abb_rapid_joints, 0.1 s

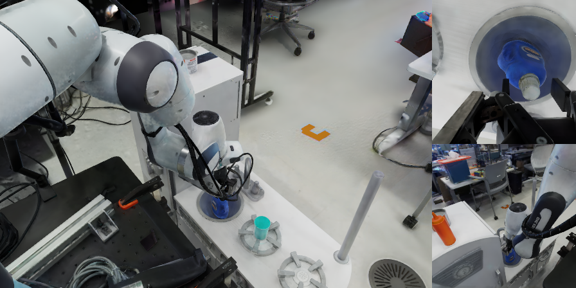R joints 23 82 -2 -82 -2 174 5, 592 234 64, 16 4 -99, -33 94 -1, 53. Camera 161 -345 913, 44 61 -66, 81 -58 0
MoveAbsJ [22.9,82.1,-2.0,-82.1,-1.9,174.1,5.3], vmax, fine, tool0;
g_MoveTo 52.5;

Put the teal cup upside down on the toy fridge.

MoveAbsJ [22.9,71.8,-2.1,-93.5,-2.0,175.2,5.1], vmax, fine, tool0;
g_MoveTo 74.9;
